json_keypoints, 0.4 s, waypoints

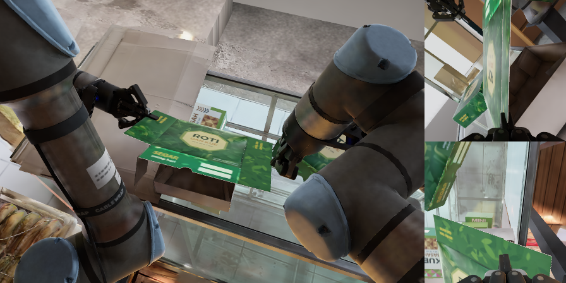R 319 -28 251, -1 20 -98, -100 -5 0, 1. L 415 303 120, -7 -98 -17, -62 18 -77, 2. Camera 5 -2 811, 49 17 -86, 32 -95 0
{"right": {"points": [319.4, -52.6, 368.8, 328.9, -27.6, 251.3, 308.2, -28.7, 251.2]}, "left": {"points": [423.7, 421.4, 140.5, 408.7, 305.3, 111.6, 422.1, 301.5, 128.2]}}

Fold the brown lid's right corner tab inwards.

{"right": {"points": [320.2, -48.5, 369.2, 329.3, -23.9, 251.7, 309.3, -24.9, 251.6]}, "left": {"points": [423.6, 421.3, 140.5, 409.2, 305.1, 112.2, 421.5, 301.6, 127.6]}}
